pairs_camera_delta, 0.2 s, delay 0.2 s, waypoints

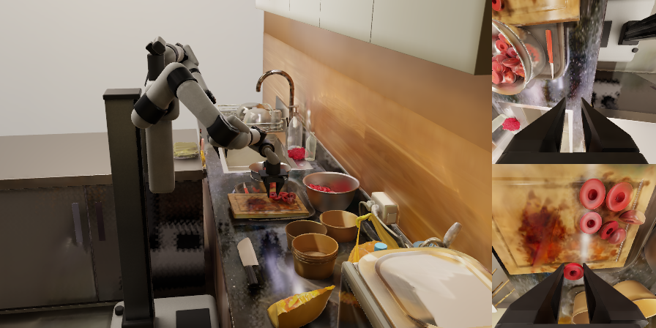R 102 116 1899, 1 94 34, 99 -6 14, 30. L -99 -36 2099, 13 92 37, -98 17 -9, 24. Camera 846, 0 -94 -34

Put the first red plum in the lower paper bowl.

R: position x=+10 y=-3 z=-22 rotation rx=-0.6 ry=+0.4 rz=-0.1 grip=-1 | L: position x=+0 y=+0 z=+0 rotation rx=-0.1 ry=+0.2 rz=+0.0 grip=-1
